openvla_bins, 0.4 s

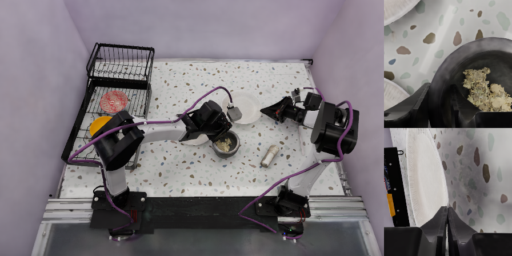R 314 -81 1060, -66 -38 65, 40 55 73, 3. L 122 20 974, 68 2 73, 44 78 -44, 19. Camera 942, 1 -49 -87

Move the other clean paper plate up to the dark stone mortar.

121 153 131 128 132 128 0 128 128 128 128 128 128 0
